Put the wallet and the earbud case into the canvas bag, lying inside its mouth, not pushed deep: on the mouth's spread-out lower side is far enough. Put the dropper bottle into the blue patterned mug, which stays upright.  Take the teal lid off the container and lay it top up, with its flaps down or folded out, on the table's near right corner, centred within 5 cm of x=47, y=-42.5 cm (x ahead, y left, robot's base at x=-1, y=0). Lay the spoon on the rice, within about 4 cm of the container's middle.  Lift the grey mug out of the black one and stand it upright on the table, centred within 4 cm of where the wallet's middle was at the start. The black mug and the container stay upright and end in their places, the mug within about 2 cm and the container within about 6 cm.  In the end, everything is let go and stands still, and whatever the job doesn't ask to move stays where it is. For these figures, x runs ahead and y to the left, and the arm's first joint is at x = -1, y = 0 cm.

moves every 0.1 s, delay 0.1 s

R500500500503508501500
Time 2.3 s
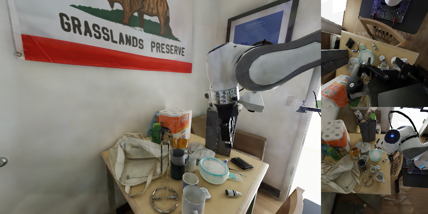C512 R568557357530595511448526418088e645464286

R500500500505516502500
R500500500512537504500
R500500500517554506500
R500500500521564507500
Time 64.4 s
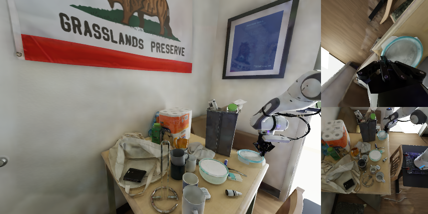C512 R685630444504600498401504516008e655498351

R496514508502498504517
R495513508502498503517
R495511508502498503516
R495509508501499503507
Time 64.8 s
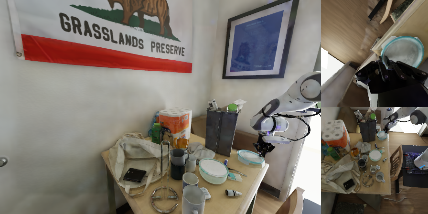C512 R686631444503600499401503516021e655499352

R495508507501499503500
R496507507501499503500
R496507506501499503500
R498505504
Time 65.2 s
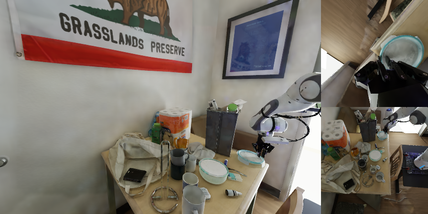C512 R685633445502600499401502516025e655500352

R500503503
hold
hold
hold
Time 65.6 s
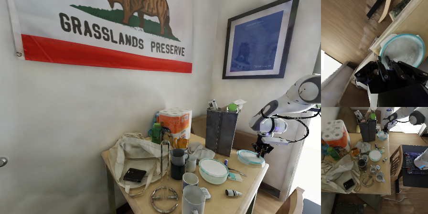C512 R685634446500600500401500515025e656501353

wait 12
R499479498
R499458498
R497454496500499500500
R495456490
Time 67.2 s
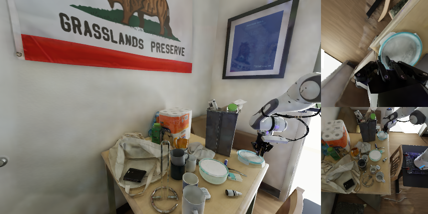C512 R684629448500600502401500515025e656499352

R492467483497497499500
R490477479496495499500
R483483473496492498500
R477484469497489498500
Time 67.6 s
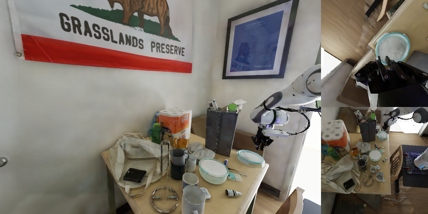C512 R681620447499600503401498513025e655493347

R470486465497486498500
R465488463498484498500
R463490463499481498500
R462493463500480498500
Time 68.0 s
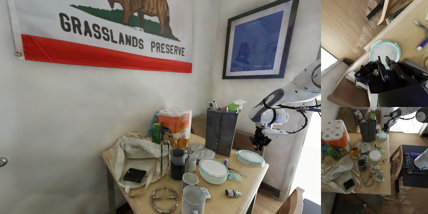C512 R672617440499600501400499501025e652488342

R463494463500479497500
R464495464500478497500
R464495465501477498500
R464495466501476498500
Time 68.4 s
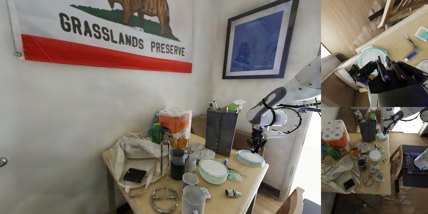C512 R660617432499600500402500480025e649482336

R465496467501476498500
R465496467501477498500
R464498470501477498500
R464499472502478497500
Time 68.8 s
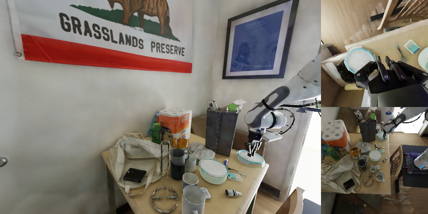C512 R647617423499600501409500459025e647479331

R463501477502477497500
R461502480501475497500
R461506486500474497500
R462508491500473497500
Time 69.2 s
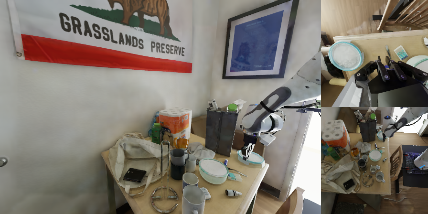C512 R634619417500600501421501439025e644477328

R475506496500480497500
R480512500500482498500
R485516503500484498500
R488517505500486498500
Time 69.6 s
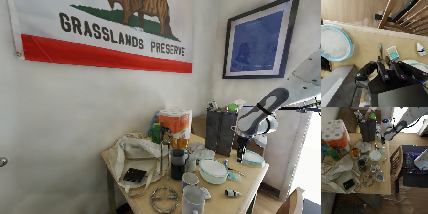C512 R624621414501600501435501424025e642477328

R491519506500489497500
R493519508500492498500
R494518509500493498500
R496515510501494498500
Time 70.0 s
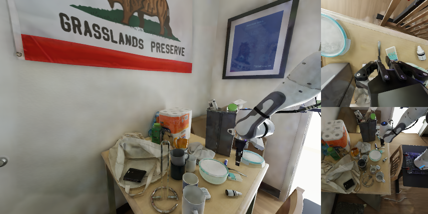C512 R621625413501600500443501418025e640479331

R498514510501496498500
R499512509501497498500
R500512508501497498500
R500512508501497498500
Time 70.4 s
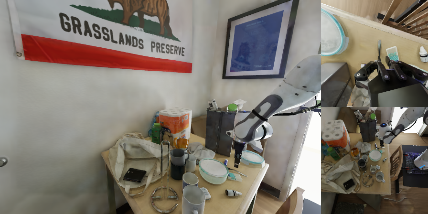C512 R620629414502600500445501417025e640481333

R500511508
R500509508
R500506508
R501504508
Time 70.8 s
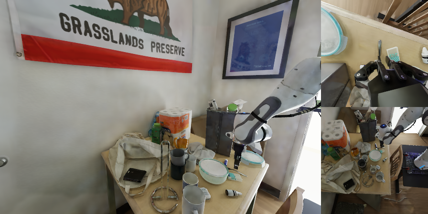C512 R620631414502600501446502416025e639483335

R501503508
R501503508
R501503507
R501503505
